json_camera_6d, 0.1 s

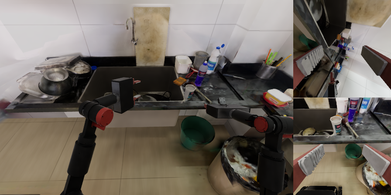R 356 46 679, 0 -13 99, 100 0 0, 70. L -45 -44 650, 50 -28 82, 0 -95 -32, 70. Base. Head 0 44. Camera 672, 0 -72 -69
{"right": {"position": [0.356, 0.046, 0.679], "rotation": [0.003, -0.992, -0.126, 1.000, 0.002, 0.005], "gripper": 0.070}, "left": {"position": [-0.045, -0.044, 0.650], "rotation": [-0.866, -0.160, 0.473, 0.001, -0.948, -0.319], "gripper": 0.070}, "base": [0.000, 0.000, 0.000], "head": [0.000, 0.767]}

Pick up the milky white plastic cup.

{"right": {"position": [0.356, 0.046, 0.679], "rotation": [0.003, -0.992, -0.124, 1.000, 0.002, 0.005], "gripper": 0.070}, "left": {"position": [-0.045, -0.044, 0.650], "rotation": [-0.866, -0.160, 0.474, 0.001, -0.948, -0.319], "gripper": 0.070}, "base": [0.009, 0.002, 0.003], "head": [0.000, 0.766]}
